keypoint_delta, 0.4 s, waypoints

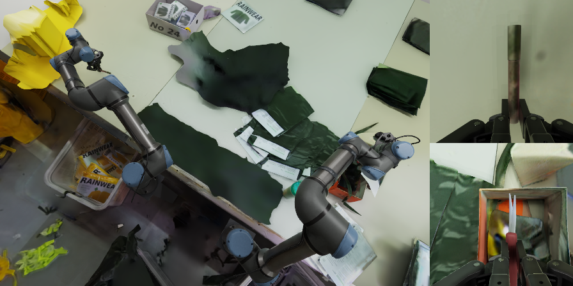R 789 1156 349, 11 96 24, 90 0 -43, 10. L -792 1285 992, 0 100 0, -33 0 -95, 12. Camera 1334, 0 94 33, 100 0 0

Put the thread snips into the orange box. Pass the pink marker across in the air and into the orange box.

R515507493509500494491500502 L500500500504500512496500488
